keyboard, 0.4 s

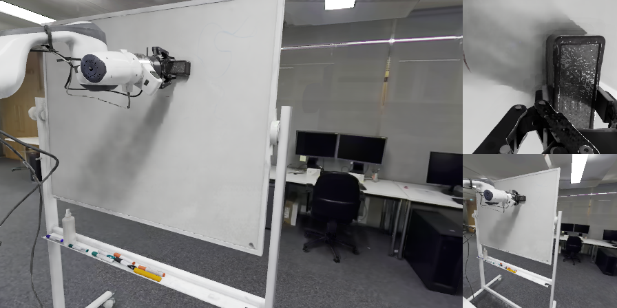R -225 -150 939, 38 -18 91, -6 -98 -17, 50. Camera 713, 1 17 98, 100 -5 0

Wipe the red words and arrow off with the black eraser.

> a3 r14 s15 i1 x39
